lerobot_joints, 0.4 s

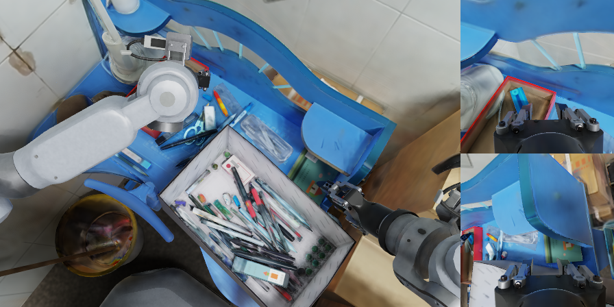R joints -159 -35 106 96 153 -29 22, 513 -107 130, 24 55 -80, -12 -80 -59, 40. L joints 34 -63 1 -90 -87 36 -78, 612 281 69, 54 29 -79, 43 -90 -3, 39. Camera 289 -29 780, 27 17 -95, 56 -83 1
{"right_j1.pos": -159.1, "right_j2.pos": -34.9, "right_j3.pos": 106.1, "right_j4.pos": 96.3, "right_j5.pos": 152.5, "right_j6.pos": -29.1, "right_j7.pos": 22.5, "right_grip.pos": 44, "left_j1.pos": 33.8, "left_j2.pos": -63.0, "left_j3.pos": 0.7, "left_j4.pos": -89.7, "left_j5.pos": -86.6, "left_j6.pos": 36.1, "left_j7.pos": -77.7, "left_grip.pos": 43}

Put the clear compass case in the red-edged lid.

{"right_j1.pos": -159.1, "right_j2.pos": -34.9, "right_j3.pos": 106.1, "right_j4.pos": 96.3, "right_j5.pos": 152.5, "right_j6.pos": -29.1, "right_j7.pos": 22.5, "right_grip.pos": 44, "left_j1.pos": 25.7, "left_j2.pos": -54.3, "left_j3.pos": 15.3, "left_j4.pos": -91.8, "left_j5.pos": -94.3, "left_j6.pos": 42.0, "left_j7.pos": -72.5, "left_grip.pos": 44}
